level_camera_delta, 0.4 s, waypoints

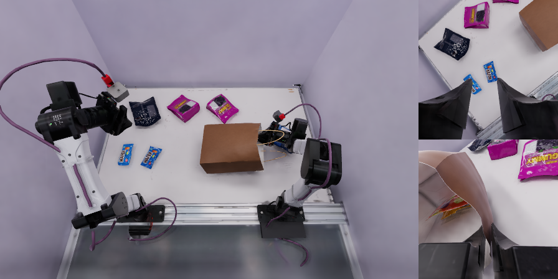R 228 856 500, -91 15 39, 42 39 82, 7. L -283 574 402, 44 61 66, 76 13 -63, 44. Camera 969, 0 87 49, 100 -1 0

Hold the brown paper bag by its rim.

R450449507493481470493 L504500499500500500500
